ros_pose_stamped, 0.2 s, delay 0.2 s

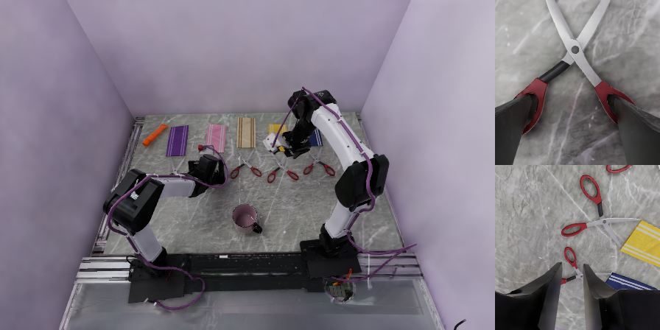R 291 -204 209, -4 34 -94, 92 37 10, 23. L 352 118 19, 75 -4 -66, -6 -100 -1, 88. Camera -203 -2 923, 55 -4 -84, -11 -99 -2
right_pose: {position: {x: 0.2908, y: -0.2040, z: 0.2086}, orientation: {x: -0.545, y: -0.820, z: -0.134, w: 0.113}}
right_gripper: {position: 0.0231}
left_pose: {position: {x: 0.3523, y: 0.1177, z: 0.0190}, orientation: {x: 0.910, y: -0.028, z: 0.414, w: 0.010}}
left_gripper: {position: 0.0880}

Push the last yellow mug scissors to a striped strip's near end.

right_pose: {position: {x: 0.2905, y: -0.2039, z: 0.2085}, orientation: {x: -0.545, y: -0.820, z: -0.133, w: 0.114}}
right_gripper: {position: 0.0230}
left_pose: {position: {x: 0.3545, y: 0.1129, z: 0.0199}, orientation: {x: 0.908, y: -0.039, z: 0.417, w: 0.020}}
left_gripper: {position: 0.0884}
